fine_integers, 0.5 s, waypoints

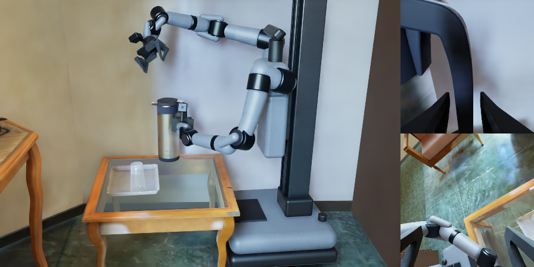R 494 41 535, -11 81 -58, 76 -31 -58, 89. L 353 -227 211, -20 -98 0, -98 20 -3, 32. Camera 493 1797 880, -10 -93 -34, -99 11 0
49394,4148,53537,-19856,-9824,-3633,8907,35269,-22729,21127,10407,-13148,10815,3158

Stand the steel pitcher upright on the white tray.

49388,4140,53512,-19859,-9832,-3668,8998,35151,-23368,22092,10423,-13101,10780,0
